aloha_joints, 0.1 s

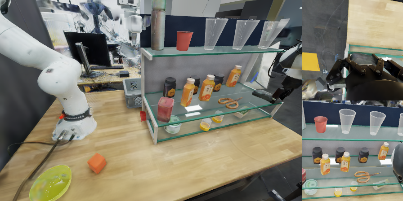R joints -14 40 -23 -100 27 134 -58, 549 -363 141, 3 6 -100, -11 99 6, 82. Camera 180 577 537, 80 -25 -55, -28 -96 3
[-0.243, 0.707, -0.401, -1.741, 0.467, 2.335, -1.013, 0.93]

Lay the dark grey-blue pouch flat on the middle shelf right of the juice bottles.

[-0.268, 0.739, -0.386, -1.678, 0.474, 2.325, -1.036, 0.79]
